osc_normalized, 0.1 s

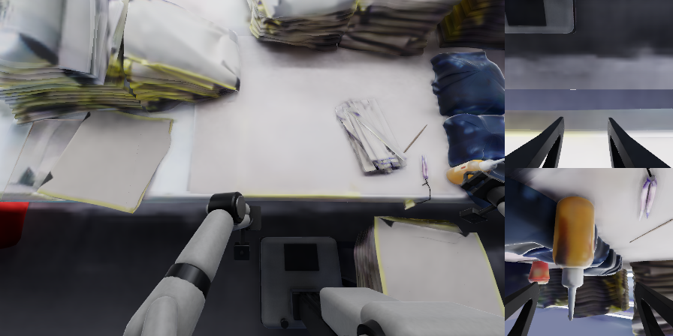R 351 -440 140, 66 -39 -65, 50 87 -1, 89. L 225 323 90, -1 1 -100, 0 100 1, 40. Camera 162 297 754, 35 0 -94, 1 -100 0

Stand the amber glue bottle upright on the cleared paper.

[0.003, -0.003, 0.014, -0.021, -0.007, -0.003, -1.00, 0.000, 0.000, 0.000, 0.000, 0.000, 0.000, 0.12]
